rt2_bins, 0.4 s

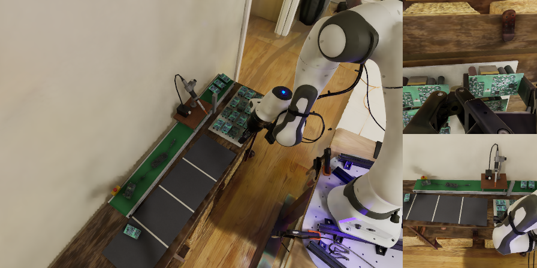R 436 -146 30, 23 11 -97, 4 99 12, 61. Camera 311 430 993, 27 -43 -86, -85 -53 0

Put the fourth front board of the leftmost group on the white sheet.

0 128 128 128 128 128 129 195
